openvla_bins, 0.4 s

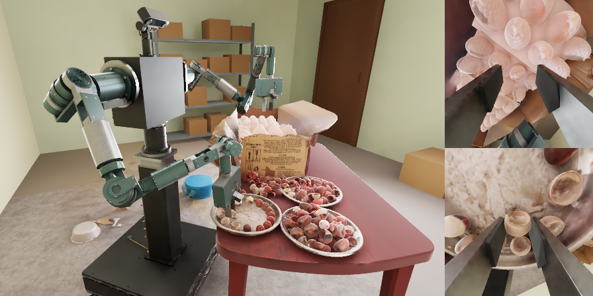R 30 237 930, 10 91 40, -41 40 -82, 29. L 238 -208 1303, 0 94 34, -82 19 -53, 40. Camera 578, 0 -94 -34

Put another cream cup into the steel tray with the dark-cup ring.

130 125 127 129 126 127 139 128 128 128 128 128 128 128
